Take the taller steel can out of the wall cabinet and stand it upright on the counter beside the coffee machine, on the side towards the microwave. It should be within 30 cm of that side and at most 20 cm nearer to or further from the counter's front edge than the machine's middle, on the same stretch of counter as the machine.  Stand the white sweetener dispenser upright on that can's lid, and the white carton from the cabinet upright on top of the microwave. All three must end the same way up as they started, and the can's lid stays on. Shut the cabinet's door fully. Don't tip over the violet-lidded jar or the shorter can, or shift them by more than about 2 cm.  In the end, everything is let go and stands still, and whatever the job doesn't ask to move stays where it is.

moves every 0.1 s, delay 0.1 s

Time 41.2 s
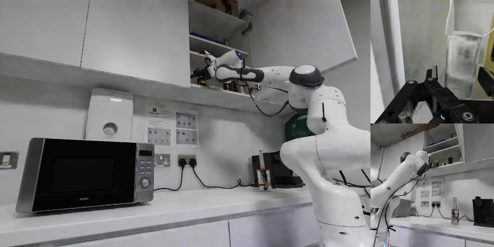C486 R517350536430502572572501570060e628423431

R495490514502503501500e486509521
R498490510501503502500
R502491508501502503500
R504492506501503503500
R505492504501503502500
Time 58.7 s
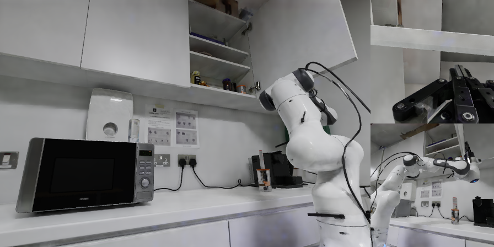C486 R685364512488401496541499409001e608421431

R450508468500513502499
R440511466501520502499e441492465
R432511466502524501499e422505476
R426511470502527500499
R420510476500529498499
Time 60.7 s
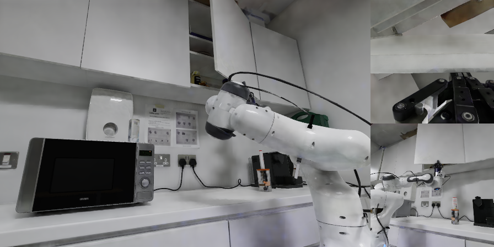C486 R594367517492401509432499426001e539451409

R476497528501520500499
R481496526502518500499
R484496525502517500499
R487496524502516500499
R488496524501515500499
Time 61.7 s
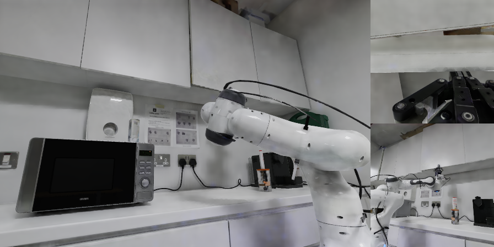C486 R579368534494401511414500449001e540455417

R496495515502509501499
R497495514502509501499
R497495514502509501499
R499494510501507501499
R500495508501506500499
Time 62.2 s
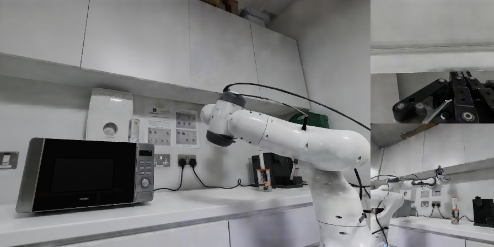C486 R577367537495401510411500455001e541456420

R500495508500505500499
R500496508500504499499
R500496508500504499499
R500496508500504499499
R499497508499503499499
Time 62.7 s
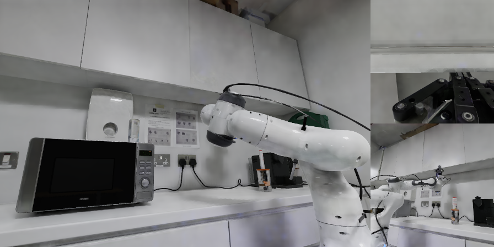C486 R578367538496401509410500456001e541456420

R499498508
R498498507
R498498507
R498498507
R498498507
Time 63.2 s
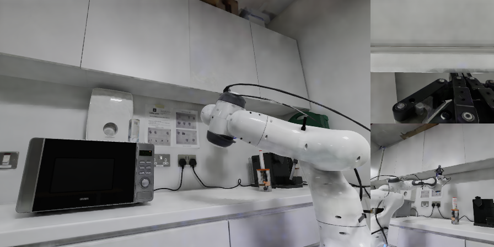C486 R578367538496400509409500458001e541456421

R498498507
R498498507
R498498507
R498498507
R504502496499501500525
R509507485499501500525
R515512470499501500540
R521517455499501500540
R522517447500500499540
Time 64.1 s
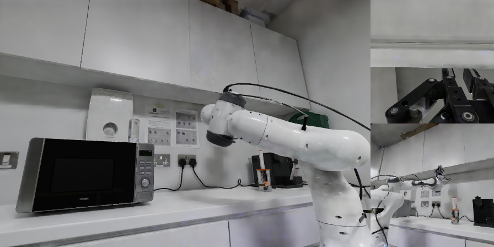C486 R580369536497401510409498458030e540456418

R520515444501500498540
R515511452501500497540
R511508461501500497540
R507504470501500497531
R505501476501499497523
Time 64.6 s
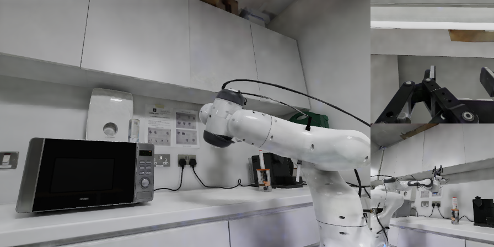C486 R585374525498401511409497459073e536458410

R503499479502499497514
R503497481502499497505
R503497481502499497500
R504497482502499497500
R504498484
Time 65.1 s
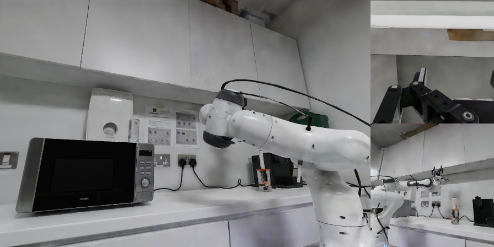C486 R585374523496401510409499459088e536458409

R503499490
R501500495
hold
hold
R501499501
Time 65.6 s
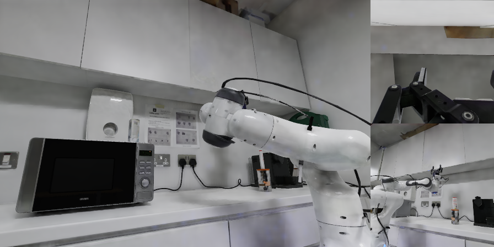C486 R586374520495401510409500458088e535458407

R501499501
R501499502
R501499502
R501499502
R501499502
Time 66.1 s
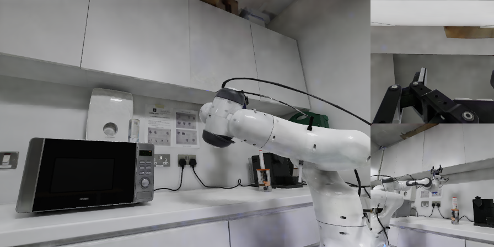C486 R586374520495401510409500458088e535458407

R501499502
R501499502
R501499502
R501499501
hold
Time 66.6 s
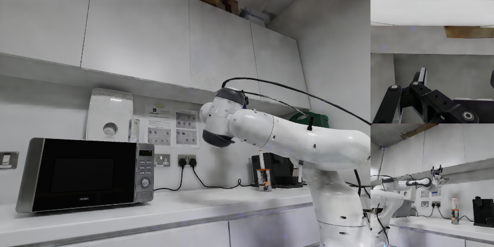C486 R586374520495401510409500458088e536458407

hold
hold
hold
hold
hold
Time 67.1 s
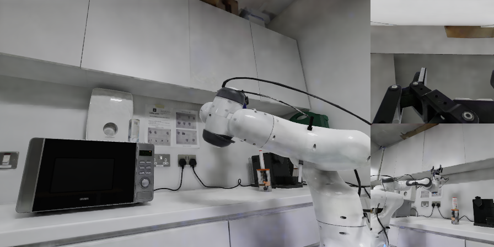C486 R586374520495401510409500458088e536457407

done
